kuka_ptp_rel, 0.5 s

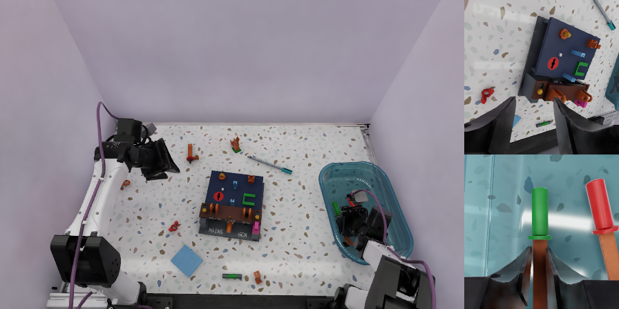R joints -24 76 19 14 -25 -19, 290 -363 26, 77 13 -62, 13 -99 -3, 16. L joints -2 94 91 -59 20 -24, 366 222 224, 44 -37 -82, 17 -86 48, 45. Camera -94 14 996, 56 1 -83, 1 -100 -1

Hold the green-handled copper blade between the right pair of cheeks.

R: PTP_REL {A1 1.76, A2 -3.88, A3 7.38, A4 -11.39, A5 0.49, A6 -0.73}
R: GRIP(0.0)
L: PTP_REL {A1 -6.87, A2 5.44, A3 4.10, A4 0.56, A5 1.04, A6 -13.63}
L: GRIP(46.1)
